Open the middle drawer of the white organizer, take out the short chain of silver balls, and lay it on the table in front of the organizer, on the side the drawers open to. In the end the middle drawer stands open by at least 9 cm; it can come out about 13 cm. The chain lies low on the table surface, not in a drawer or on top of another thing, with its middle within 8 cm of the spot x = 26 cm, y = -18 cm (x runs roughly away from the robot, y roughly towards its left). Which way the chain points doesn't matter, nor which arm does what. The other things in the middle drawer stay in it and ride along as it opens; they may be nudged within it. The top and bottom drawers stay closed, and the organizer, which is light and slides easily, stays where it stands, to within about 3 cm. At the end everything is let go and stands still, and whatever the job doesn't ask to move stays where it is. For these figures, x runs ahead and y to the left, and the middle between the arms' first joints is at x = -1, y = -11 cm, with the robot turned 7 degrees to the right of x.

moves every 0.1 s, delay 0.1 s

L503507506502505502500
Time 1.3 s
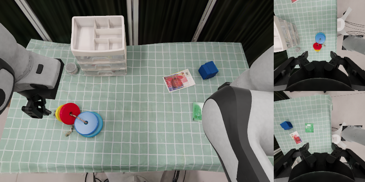C567 R565633282500600497489497401085e552546167 L441628296501600501491501400085e428546177

L506514511505510504500
L510522517507514506500
L510524518507515507500
L510523520507515507500
L510523519507516507500
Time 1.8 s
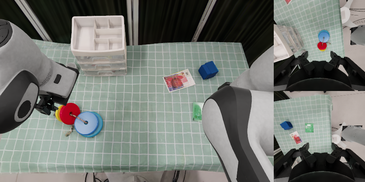C567 R565633282500600497489497401085e552546167 L445636303493599511470509405085e428544181

L510523519508516507500
L510523519508516507500
L510523519508515506500
L510523519507515506500
L509523520508516507500
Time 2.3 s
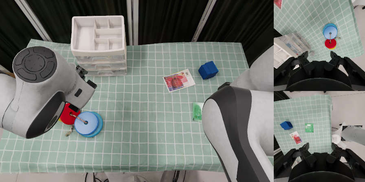C567 R565633282500600497489497401085e552546167 L450647312487595527442515420085e431541191

L510523520508516507500
L510523520508515507500
L509523520508515507500
L510523521508515507483
L511523521508515506483
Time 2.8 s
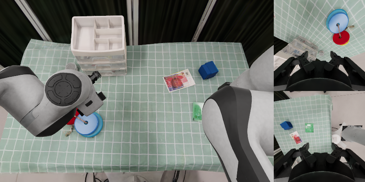C567 R565633282500600497489497401085e552546167 L455659322485589544419515443084e437538207

L512523522508516506486
L513523522508517507500
L514527524509518507500e479506559
L516530527510520508500e474510563
L514530529510520508500e475513561
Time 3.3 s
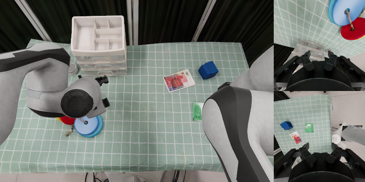C567 R565633282500600497489497401085e552546167 L460669329488582556407510465068e438539226

L513528528510518506500e480514553
L512522522508514504500e484513541
L506510511504507501500
L503504505502504501500
L504504506503505502500
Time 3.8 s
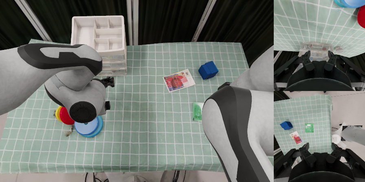C567 R565633282500600497489497401085e552546167 L464679338495575566401504488068e430544245

L505508507502505502500
L504508506502504501500
L503505506502503501500
L503506505502503501500
L504507505501503501500
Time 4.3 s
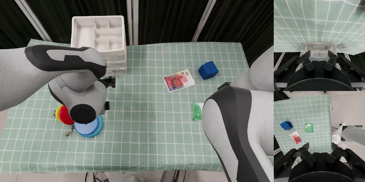C567 R565633282500600497489497401085e552546167 L466681341498572569400501496068e429546249

L504505505501503501500
L501502503
L500501501
hold
hold
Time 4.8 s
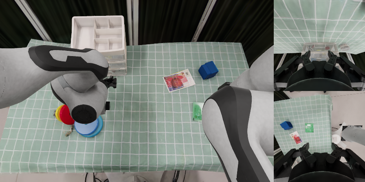C567 R565633282500600497489497401085e552546167 L467683342499571570400500499068e428547252

L499503509500500500468
L498505517501500500468
L498506522500500500471
L498506520500500500481
L499502516500500500491
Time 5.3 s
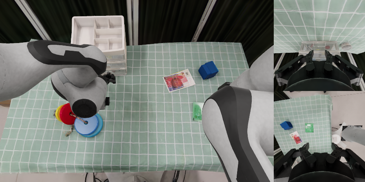C567 R565633282500600497489497401085e552546167 L466684348499571571400500499041e425550256

L501501513
L501501512
L501501512
L500501510
L500501508
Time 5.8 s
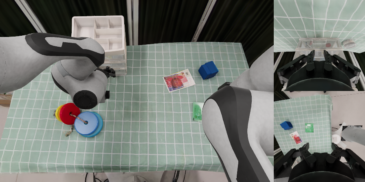C567 R565633282500600497489497401085e552546167 L465685355499570571400500499036e424553260

L501501505
L501501503
L501502502499500500521
L501502502499500500521
L500503502500500499518
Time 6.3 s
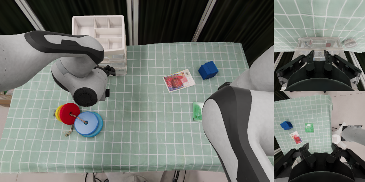C567 R565633282500600497489497401085e552546167 L466685357499571571400500499042e423553261

L500502501500500499512
L500501497
L500498494
L501498485
L501499478
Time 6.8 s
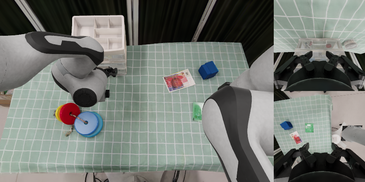C567 R565633282500600497489497401085e552546167 L465686355499571570400500499057e423553261

L501499470
L501499466
L501499463
L501499467
L501499477
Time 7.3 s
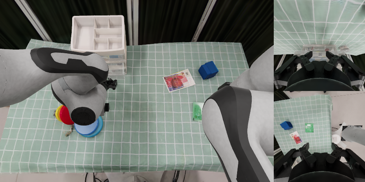C567 R565633282500600497489497401085e552546167 L466686340499571570400500499057e427548253

L501498483
L501499485
L500499484
L500499487
L500498493
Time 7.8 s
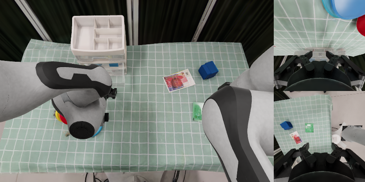C567 R565633282500600497489497401085e552546167 L466686331499571570400500499057e430545247

L500499494
L500499493
L500499492
L500498492
L500499495
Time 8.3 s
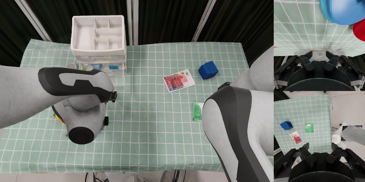C567 R565633282500600497489497401085e552546167 L466686327499571570400500499057e431544245

L500499496
L500499498
L500499498500500500479
L500499499500500500479
L500499499500500500482
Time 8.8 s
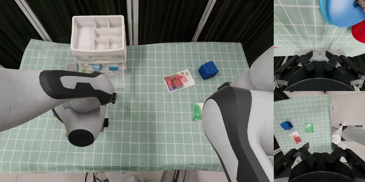C567 R565633282500600497489497401085e552546167 L466686326499571570400500499049e432543244

L501499499500500500492
hold
L500500500
L500500500
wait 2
L500499495
L500497489
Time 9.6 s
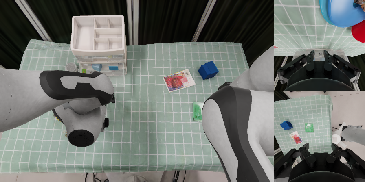C567 R565633282500600497489497401085e552546167 L466686326499571570400500499036e433543243

L500493482495503503500
L500489480490506505500
L497478489486507507500
L494470497485508508500
L493466502484508508500
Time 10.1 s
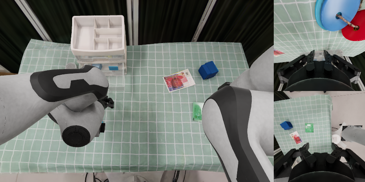C567 R565633282500600497489497401085e552546167 L466680318499580560401493508036e437540233

L492467502484509508500
L490469508481511509500e497494456
L487463520479513510500e489495461
L479464534475515511500e485496480
L472472540469517511500e485499501
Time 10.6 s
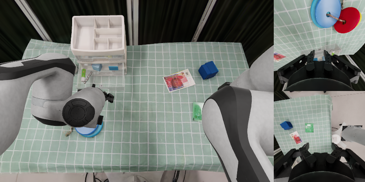C567 R565633282500600497489497401085e552546167 L466672321493587549402484515036e439539224

L475481529470516508500e486500506
L478489529468517506500e490502520
L483498526467517504500e494505530
L487502525469516503500e497507537
L492503520476513501500e500507533
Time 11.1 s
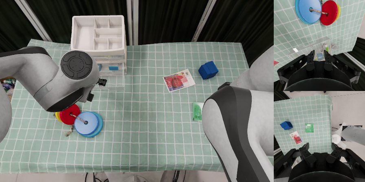C567 R565633282500600497489497401085e552546167 L457666332485594531407476529036e436539226

L497506515483509501500e502507529
L499508511492504501500
L498509506497502502500
L498508504497502501500
L497505506497502502500
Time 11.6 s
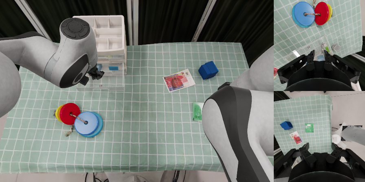C567 R565633282500600497489497401085e552546167 L455669338486598513412482543036e436541237

L497506506497501502500
L497506506497501502500
L498506505497502501500
L498503503
L499501501
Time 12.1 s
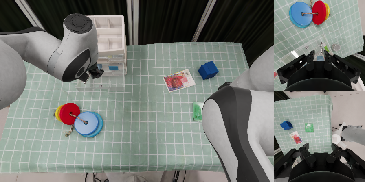C567 R565633282500600497489497401085e552546167 L454671340484598509413482546036e436543242

hold
hold
L498508503501498501491
L497514507501496502491
L497520510502495502494
L498518510502496502500
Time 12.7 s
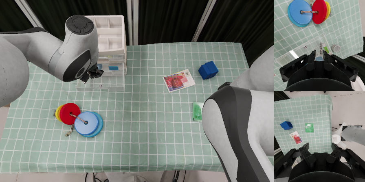C567 R565633282500600497489497401085e552546167 L453675342483598508412481543027e437544245

L498509506
L498507503
L498508503
L498509502
L499508502
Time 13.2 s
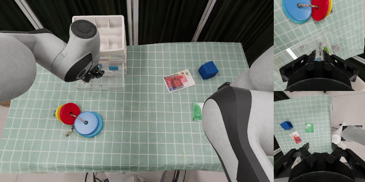C567 R565633282500600497489497401085e552546167 L452680344481598509411479541027e437546250

L499506502
L498508502
L499507502
L499506502
L499505502
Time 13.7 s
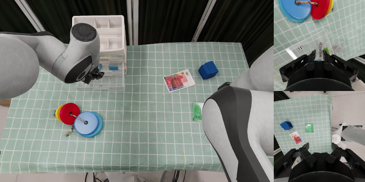C567 R565633282500600497489497401085e552546167 L452683344481598509411479541027e437548252

L499506501
L500505502
L499503501
L499502501500499500473
L499502501500499500473
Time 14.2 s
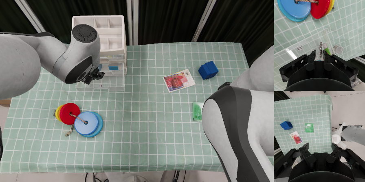C567 R565633282500600497489497401085e552546167 L452684344481598509411479541026e437548253

L499502501500500500476
L500501501500500500486
L500501500500500500491
L500501500500500500491
L500501500500500500491
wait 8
L502491499
L504482498
L507466496
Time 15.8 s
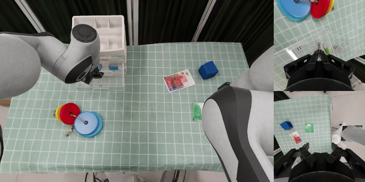C567 R565633282500600497489497401085e552546167 L452684345481598509411479540009e437548252

L508455494
L513463485499500499491
L518475477498500498491
L518487477498500497491
L518490477499500497491
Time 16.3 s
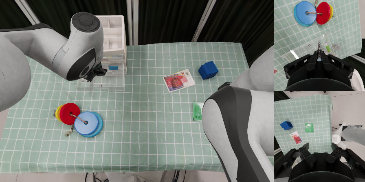C567 R565633282500600497489497401085e552546167 L458670340482598509411480540009e437543241

L519494474499500496491
L523498468498500496491
L515497480499500497491
L513496482499500498491
L516496478499500497491
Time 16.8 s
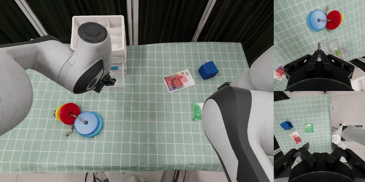C567 R565633282500600497489497401085e552546167 L468668328488599506410486540009e438540233

L524497468498501496491
L515495480499500497491
L512498483499500497491
L516501479499500497491
L525503469499500496491
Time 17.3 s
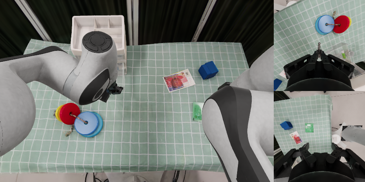C567 R565633282500600497489497401085e552546167 L477668317493600503409492541009e439539227

L516499479
L511503484
L514509481499500499491
L522515472
L515508483
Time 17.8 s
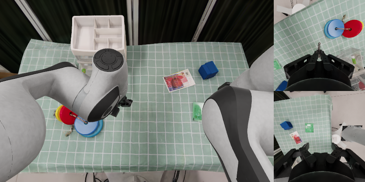C567 R565633282500600497489497401085e552546167 L486672305496600502409496541009e440539224

L511508487500500499491
L513512484
L521519474500500498491
L514511483
L510509487
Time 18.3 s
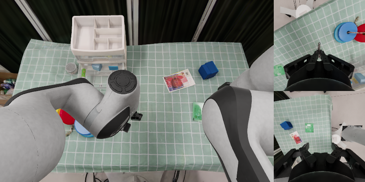C567 R565633282500600497489497401085e552546167 L495680295498600501409498541009e443539226

L513512484
L521519475
L514512484
L510509488500500499491
L512511485
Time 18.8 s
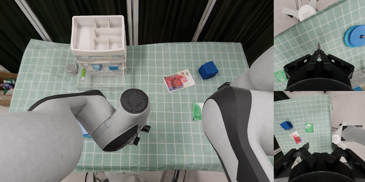C567 R565633282500600497489497401085e552546167 L502687287499600501409498541009e446541231

L517516479
L514516483
L508513493500500499491
L506510495
L504510498
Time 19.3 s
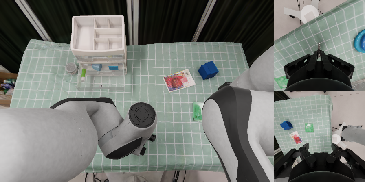C567 R565633282500600497489497401085e552546167 L508695279500600500409500541009e450543236

L501508501
L500508503
L500507502
L500504501
L500504501
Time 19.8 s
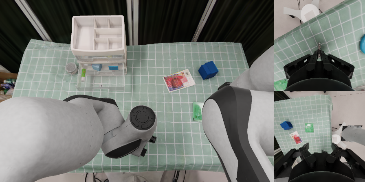C567 R565633282500600497489497401085e552546167 L509699278500600500409500541009e453546241

L500505502
L501504502
L501502502
L500500502
hold
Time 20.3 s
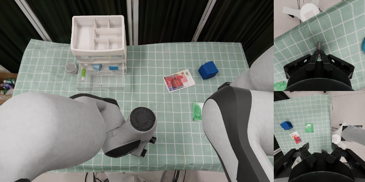C567 R565633282500600497489497401085e552546167 L509702278500600500409500541009e454547244

hold
hold
hold
L500499501501500500522
L500499501501500500522
L500499500500500500521
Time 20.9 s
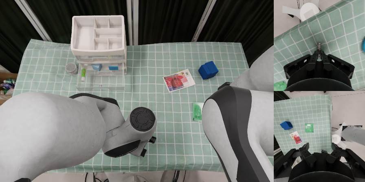C567 R565633282500600497489497401085e552546167 L509702279500600500409500541010e454547244

L500499500500500500519
L500499500500500500509
hold
hold
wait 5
L500489499500500500512
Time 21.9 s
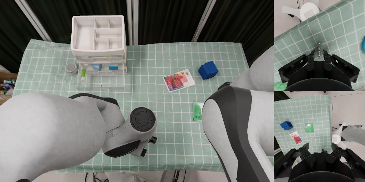C567 R565633282500600497489497401085e552546167 L509702279500600501409500541031e454546242

L500478498500500500512
L499462497500500500540
L499456495500500500540
L499450494499500500540
L500447493499500500533
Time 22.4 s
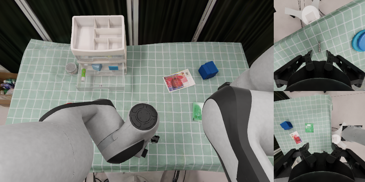C567 R565633282500600497489497401085e552546167 L509689278500600502409500541053e448541230

L500468496499500500523
L501490498499501500514
L501508500
L501504502
L501498502
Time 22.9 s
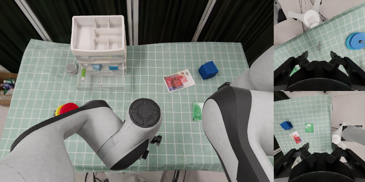C567 R565633282500600497489497401085e552546167 L509676276500600500409500541085e442538215

hold
hold
hold
hold
hold
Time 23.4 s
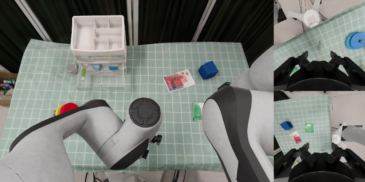C567 R565633282500600497489497401085e552546167 L509675276500600501409500541085e442538215

hold
hold
hold
hold
hold
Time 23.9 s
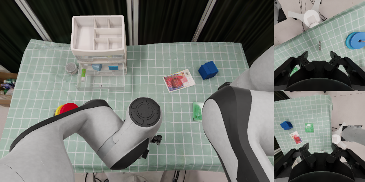C567 R565633282500600497489497401085e552546167 L509675276500600501409500541085e442538215

hold
hold
hold
hold
hold
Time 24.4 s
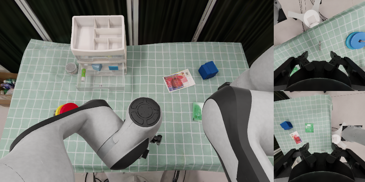C567 R565633282500600497489497401085e552546167 L509675276500600501409500541085e442538215

done
